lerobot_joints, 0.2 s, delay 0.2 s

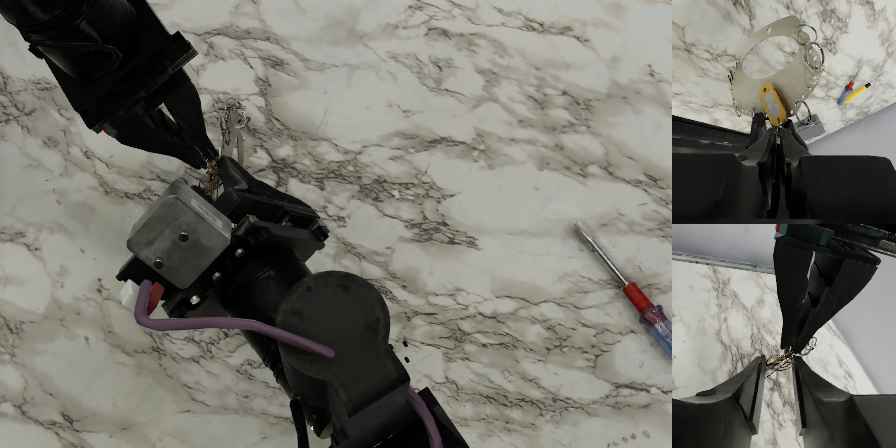R joints 55 114 70 41 -4 -32, 348 172 187, 52 85 -5, 75 -43 51, 24. L joints -6 110 112 -81 18 -62, 368 193 203, 14 -30 -94, 80 -53 28, 2. Camera 134 -4 755, 36 14 -92, 37 -93 0
{"right_j1.pos": 55.1, "right_j2.pos": 114.0, "right_j3.pos": 70.1, "right_j4.pos": 41.3, "right_j5.pos": -4.1, "right_j6.pos": -31.6, "right_grip.pos": 28, "left_j1.pos": -6.0, "left_j2.pos": 110.2, "left_j3.pos": 111.6, "left_j4.pos": -81.2, "left_j5.pos": 17.5, "left_j6.pos": -62.0, "left_grip.pos": 2}

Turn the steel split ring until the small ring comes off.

{"right_j1.pos": 56.5, "right_j2.pos": 115.4, "right_j3.pos": 68.3, "right_j4.pos": 46.0, "right_j5.pos": -1.0, "right_j6.pos": -47.7, "right_grip.pos": 16, "left_j1.pos": -5.9, "left_j2.pos": 110.2, "left_j3.pos": 111.5, "left_j4.pos": -81.1, "left_j5.pos": 18.0, "left_j6.pos": -61.6, "left_grip.pos": 0}
